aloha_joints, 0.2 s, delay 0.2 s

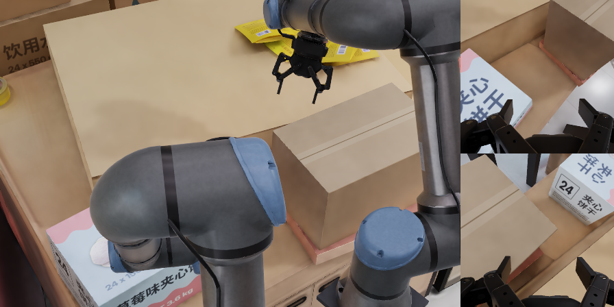R joints -116 -126 -85 -84 111 -157, 503 -564 151, -18 49 -85, 83 55 13, 87. L joints -124 -113 -130 6 75 17, 356 -206 148, 29 -50 -82, -83 -55 5, 88. Camera -373 455 1311, 52 -47 -71, -67 -74 0
[-2.161, -1.969, -2.274, 0.098, 1.312, 0.290, 1.00, -2.025, -2.192, -1.478, -1.466, 1.935, -2.740, 1.00]

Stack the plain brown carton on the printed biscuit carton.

[-2.218, -1.993, -2.234, 0.090, 1.352, 0.254, 1.00, -2.061, -2.214, -1.438, -1.499, 1.910, -2.770, 0.99]
